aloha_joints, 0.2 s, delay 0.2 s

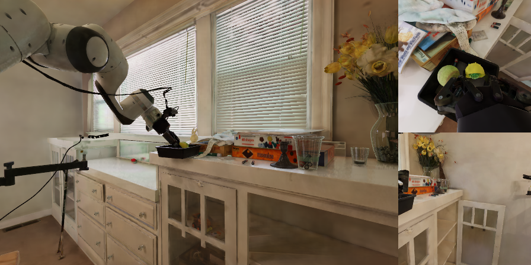R joints 28 44 14 -71 -57 109 -76, 702 341 46, 47 -47 -75, -68 -73 3, 57. Camera 199 -448 152, 62 79 -4, 79 -62 -1
[0.489, 0.766, 0.246, -1.246, -0.991, 1.909, -1.322, 0.64]

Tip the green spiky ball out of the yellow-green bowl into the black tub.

[0.618, 0.786, 0.127, -1.284, -1.201, 1.835, -1.126, 0.19]
